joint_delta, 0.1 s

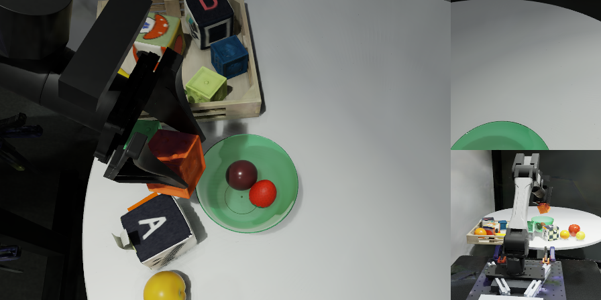R joints -4 127 98 2 15 7, 610 -84 200, 84 -32 -45, -35 -94 1, 55. Camera 645 -240 543, 2 43 -90, 100 -7 -1

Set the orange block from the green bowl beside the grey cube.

R482421384554436522460
